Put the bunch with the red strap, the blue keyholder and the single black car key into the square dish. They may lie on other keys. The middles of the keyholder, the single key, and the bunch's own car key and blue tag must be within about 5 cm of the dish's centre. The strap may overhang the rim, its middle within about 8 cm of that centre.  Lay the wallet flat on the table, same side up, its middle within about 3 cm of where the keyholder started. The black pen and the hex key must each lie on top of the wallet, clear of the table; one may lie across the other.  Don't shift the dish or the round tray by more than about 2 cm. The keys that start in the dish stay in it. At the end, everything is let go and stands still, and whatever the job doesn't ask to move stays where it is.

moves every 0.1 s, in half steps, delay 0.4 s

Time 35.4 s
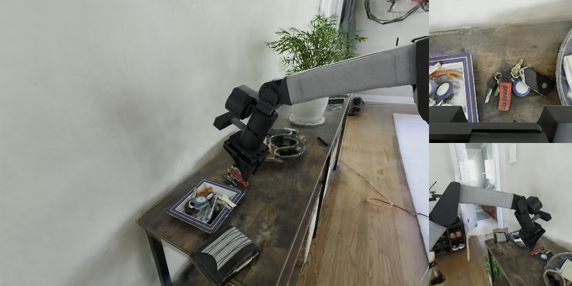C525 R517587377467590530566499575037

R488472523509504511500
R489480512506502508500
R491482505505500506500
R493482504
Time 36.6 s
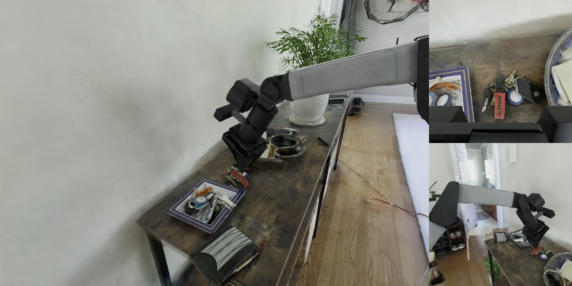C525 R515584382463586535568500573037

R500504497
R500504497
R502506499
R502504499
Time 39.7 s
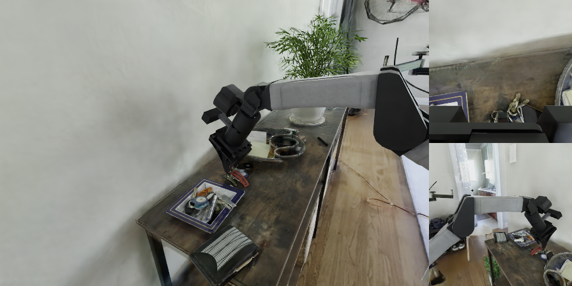C525 R504589389460584537568500573037

R501500502500500500481
R501500502500500500481
R501500502500500500481
hold
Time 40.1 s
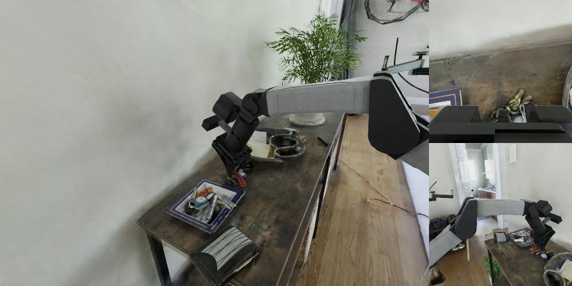C525 R505593389463586535568499573019

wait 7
R497476497504498505490
R494416492509498514490
R494340484519498526490
R495264475529500538490
R490278482529500538490
R486270483532500544490
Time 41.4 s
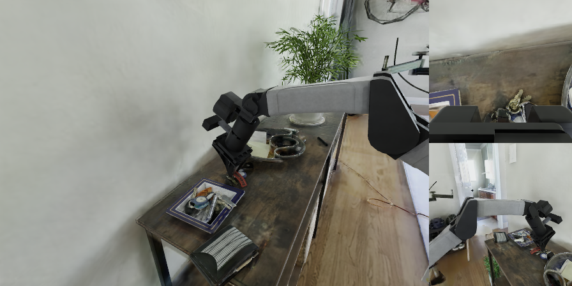C525 R506593389463586535569499573019

R484326482525500536490
R488398479517500523490
R486442483509500514490
R487466488506500510490
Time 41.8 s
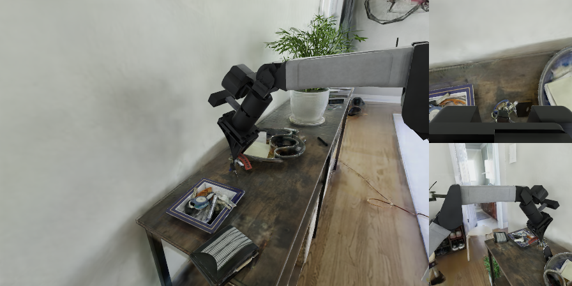C525 R509571387455579541568501573019

R488466492506500510490
R488466492506500510490
R486460493506500510490
R485458494508500512490
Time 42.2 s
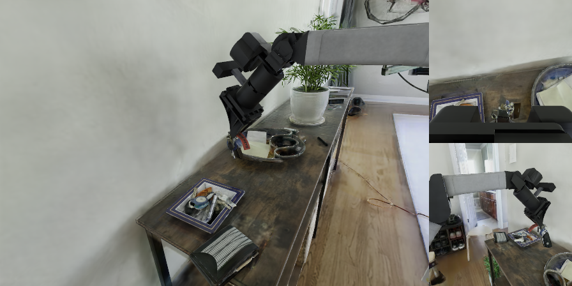C525 R508558386448572546568502573019

R488458495508502512490
R492462499508502509490
R497472503505502506490
R500492503
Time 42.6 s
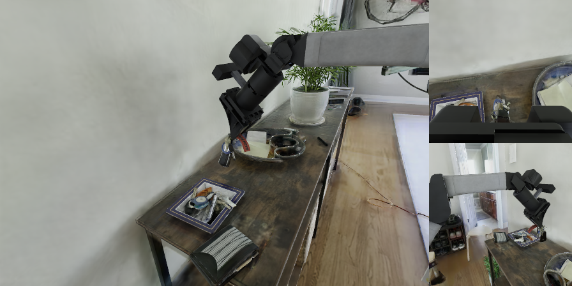C525 R508559385449573545568502574019

R500508503
R501510502
R501510502
R500510500
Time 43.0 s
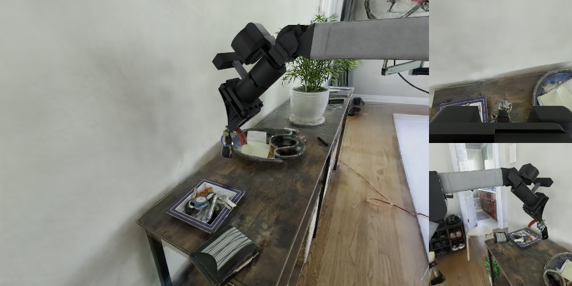C525 R506553384445568548568503573019

R500510500
R500510500
R500510500
R500512500
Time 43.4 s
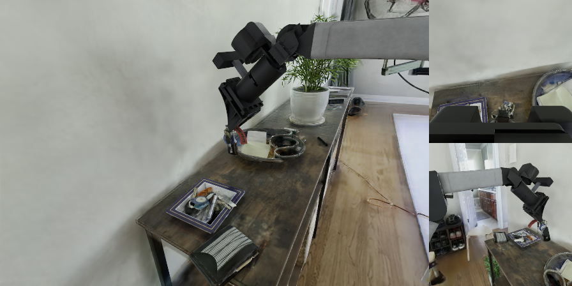C525 R506553385445568549568503573019

R502516499
R502518499
R502516499
R502514499
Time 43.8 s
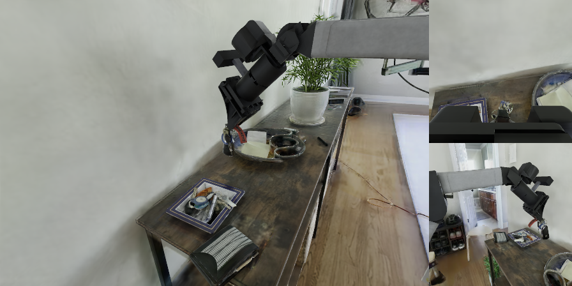C525 R506552385445567549568503573019

R502508499
hold
hold
hold
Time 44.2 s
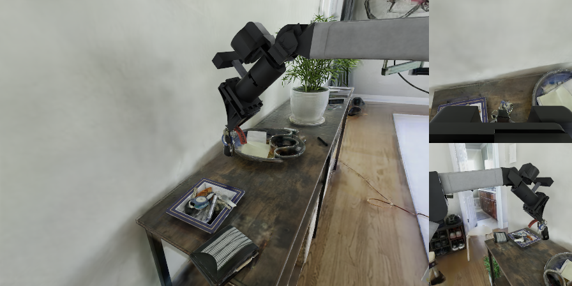C525 R506553385446568549568503573019

R492504478499496498490
R482506457499492496490
R470508431498488494490
R465510412496484493490
R468510412495484491490
R471512417497486490490
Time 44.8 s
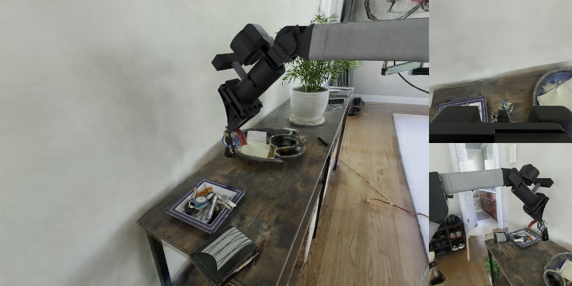C525 R506554384446569548568502573019

R474514423497488490490
R480510446498492491490
R485518460496496493490
R489524475496498493490
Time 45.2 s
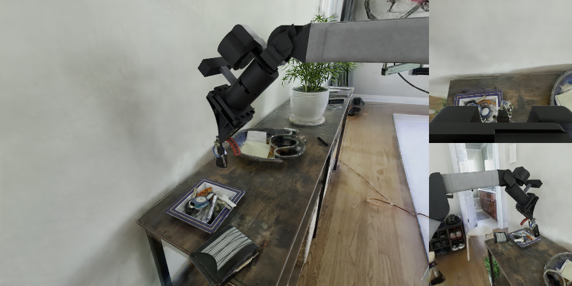C525 R499555371444571542561501580019

R493534482495502491490
R492544488495502491490
R487546482495502491490
R482542473496502493490
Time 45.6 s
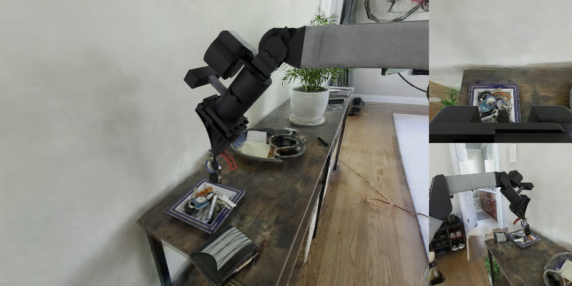C525 R495558360445575536555500584019

R480540470496502493490
R479540468496502493490
R481540474495502494490
R483540480495502494490
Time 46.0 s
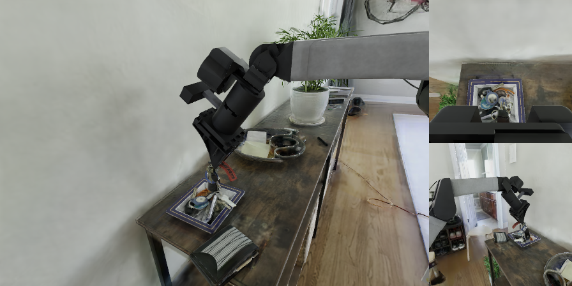C525 R494566358449579534556500583019

R490544485496502493490
R491546486495502491490
R497538490496502493490
R497538487496502493490
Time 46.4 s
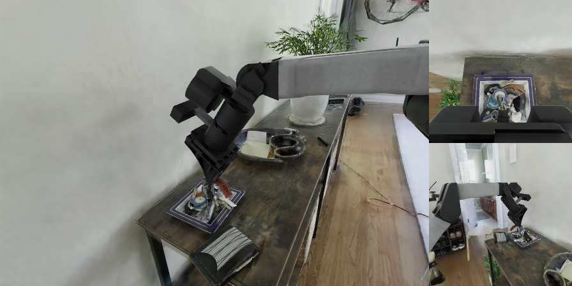C525 R491573353452582532555500584019

R500538484495502491490
R497538484495502491490
R500534487495500491490
R504530489495500491490
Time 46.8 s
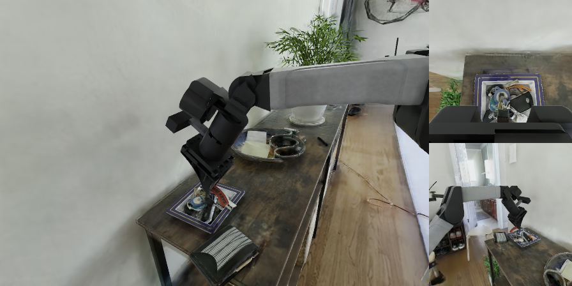C525 R489577352453583531556500583019

R507528489495500491490
R507530489495502491490
R506534485494502490490
R506536485495500488490
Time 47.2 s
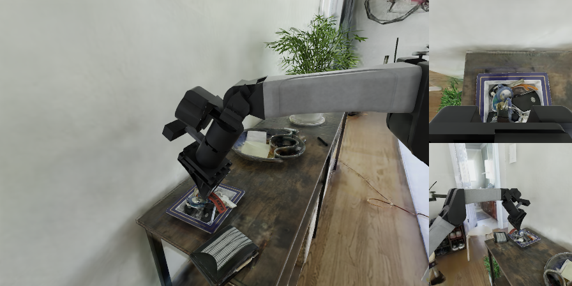C525 R487581350454584530556500583019

R508534485495500488490
R512530487497500490490
R512530490495500491490
R514528491495500491490
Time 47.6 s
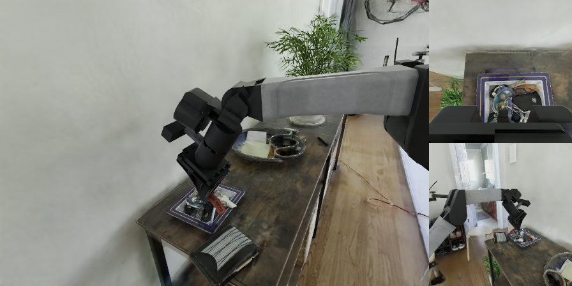C525 R487582350455584530556501583019

R514528491495500491490
R514528491495500491490
R514528491495500491490
R512528492495500491490
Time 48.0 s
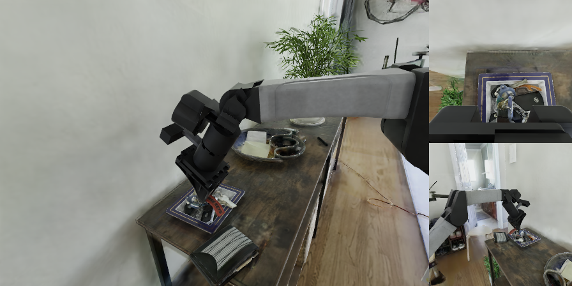C525 R486582349455584530556500583019

R512526495495500491490
R510522499496500493490
R506514500
hold
R504492502
R503492500
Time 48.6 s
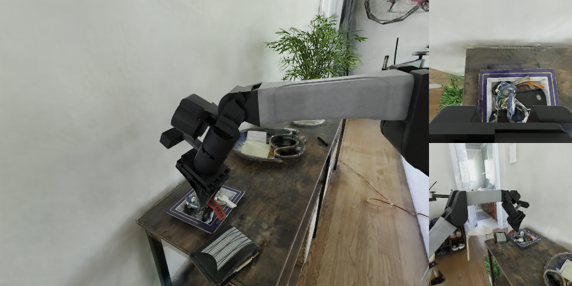C525 R487585348457586529556500583019

R503492500
R503492500
R503492500
R503492500
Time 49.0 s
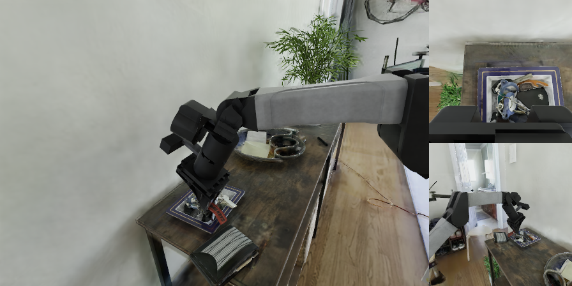C525 R487586348458587528556500583019

R503492500
R503492500
R501494502
R500494503
R498494501
R495494507
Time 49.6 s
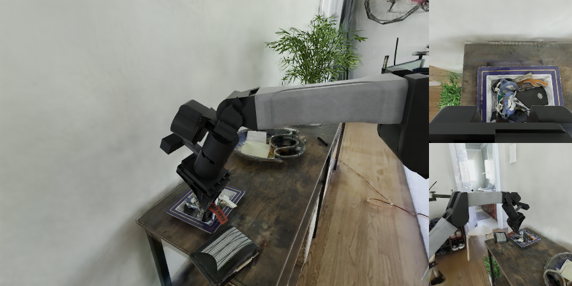C525 R488586347459587528556500583019

R491496511
R489498512
R480504517
R478504521502500506490
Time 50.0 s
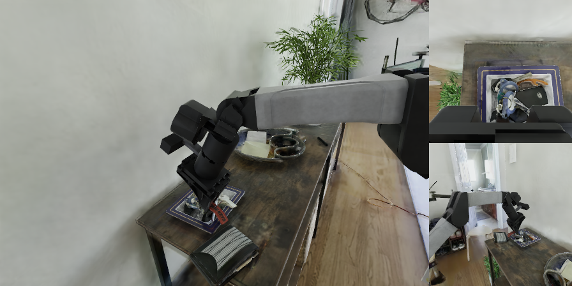C525 R488586347459587527556500583019

R478504521502500506490
R480502520504500507490
R484500519504500507490
R483500517504500507518
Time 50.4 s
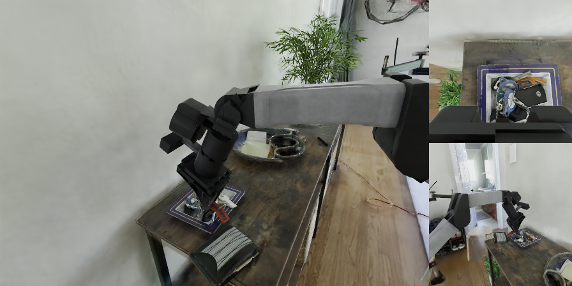C525 R488586347461588527556499583019

R483500517504500507518
R483500517504500507517
R483498514504500507500
R483496511502500509500
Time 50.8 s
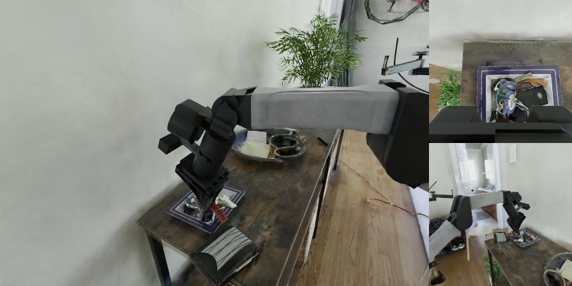C525 R488586348461588527556499583019

R482494507502500509500
R485494504502500506500
R490496501
R496498498
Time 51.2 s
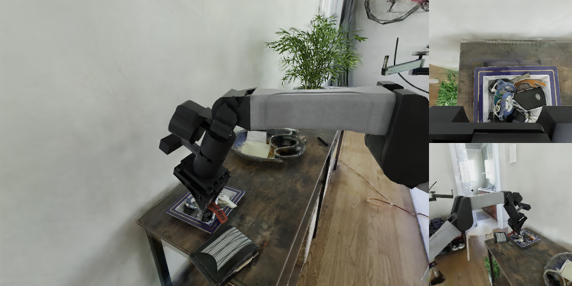C525 R488587349462588527556499583036

hold
R505502496
R505502496
R505502496
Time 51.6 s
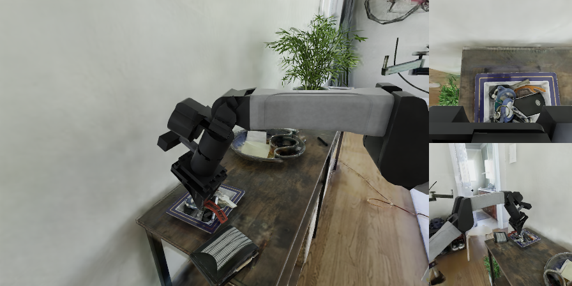C525 R485586350459586528556500583036

R505502496
R503502497
hold
hold
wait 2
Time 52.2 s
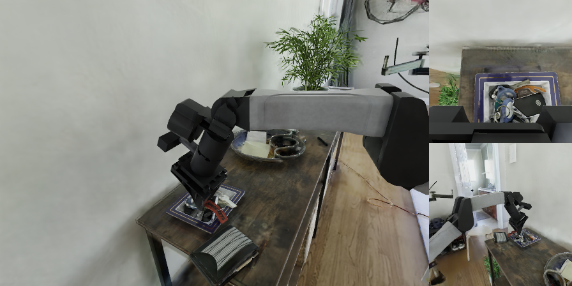C525 R485586350459587528556500583036

hold
R502468499502500506500
R500436500503500513500
R500410500506500516500
R491376502509500526500
R497384497507500523500
R509404492506500516500
R513456484500502506500
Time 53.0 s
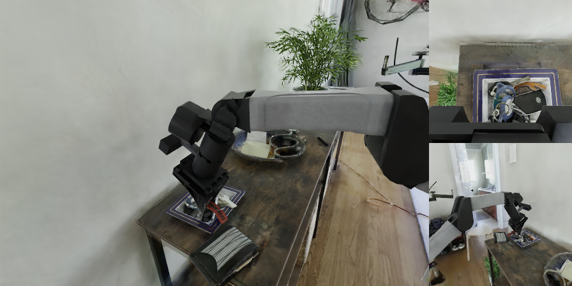C525 R487587350460588528556499583036

R515502477495504497500
R507512468484516500500
R499500459478526505500
R489480449472534513500
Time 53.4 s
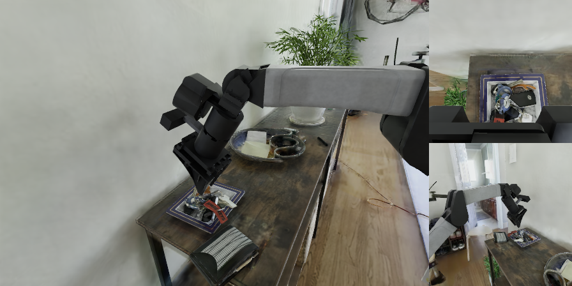C525 R488574349454584530556501583036

R482474442466538518500
R478476437461542520500
R476478434460544521500
R477490433459544516500
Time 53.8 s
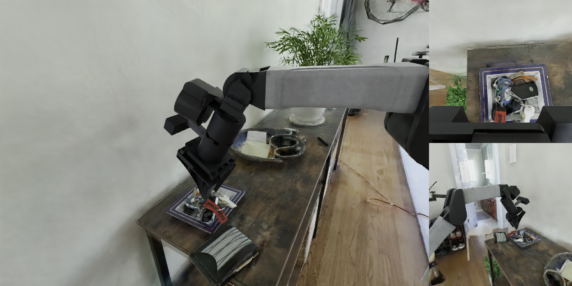C525 R490577346458587528562504579036

R477502430459544514500
R476494434459544514500
R475486437459546514500
R472472442460548515500
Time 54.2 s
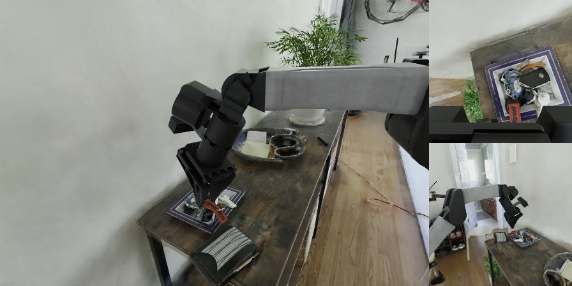C525 R488578339459588523575519563036

R475468443460548515500
R478472443459548511500
R480474439459546511500
R478476440459548511500
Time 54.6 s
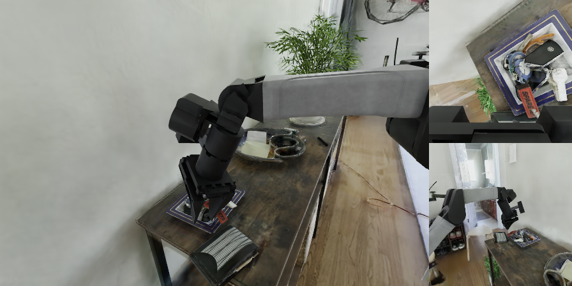C525 R486580331461591516586530541036

R479488442458548506500
R476480447460548508506
R470468452461548510506
R474468454462550508509
